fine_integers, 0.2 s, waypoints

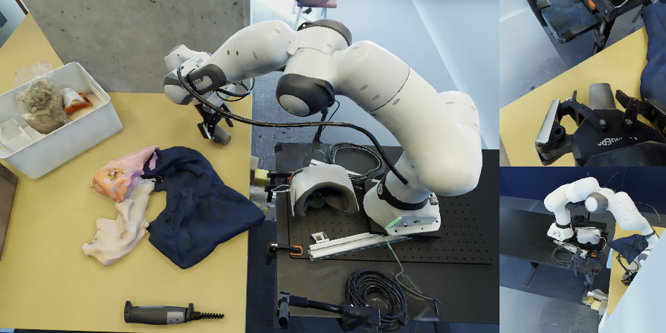R 540 -267 23, -45 24 -86, 47 88 0, 87. Camera 394 411 889, 4 -53 -85, -100 -8 0
54034,-26720,2332,-6315,-25401,-1721,8700

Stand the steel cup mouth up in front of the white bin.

55514,-26424,873,-6134,-25310,-1734,4637
